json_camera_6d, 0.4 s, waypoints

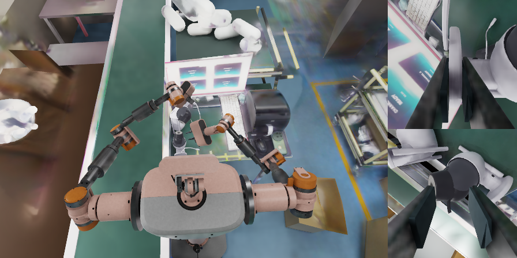R -27 40 1296, -55 15 82, 37 93 8, 31. L -25 -168 1257, 28 9 96, -61 79 10, 8. Camera 1309, -3 -50 -87
{"right": {"position": [-0.027, 0.040, 1.296], "rotation": [0.748, -0.343, 0.568, 0.365, 0.928, 0.078], "gripper": 0.031}, "left": {"position": [-0.025, -0.168, 1.257], "rotation": [0.744, 0.610, -0.273, -0.609, 0.787, 0.100], "gripper": 0.008}}

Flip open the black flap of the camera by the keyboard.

{"right": {"position": [-0.005, -0.055, 1.208], "rotation": [0.666, -0.742, 0.084, 0.589, 0.591, 0.552], "gripper": 0.031}, "left": {"position": [-0.026, -0.169, 1.257], "rotation": [0.743, 0.612, -0.271, -0.610, 0.786, 0.102], "gripper": 0.000}}
